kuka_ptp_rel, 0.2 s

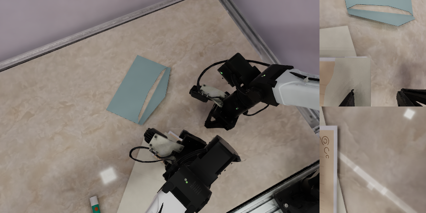R joints 15 98 53 -33 -30 -10, 286 -238 45, 4 52 -85, 48 -76 -44, 9. L joints -71 145 129 -47 -31 -100, 267 -132 82, 62 -22 -75, 40 -74 54, 51. Camera 147 1 766, 32 -17 -93, -45 -90 1

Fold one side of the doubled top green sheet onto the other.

R: PTP_REL {A1 -0.67, A2 0.26, A3 0.69, A4 -0.96, A5 -0.25, A6 -0.90}
R: GRIP(7.9)
L: PTP_REL {A1 0.00, A2 0.46, A3 0.64, A4 -0.13, A5 0.00, A6 0.00}
L: GRIP(49.7)
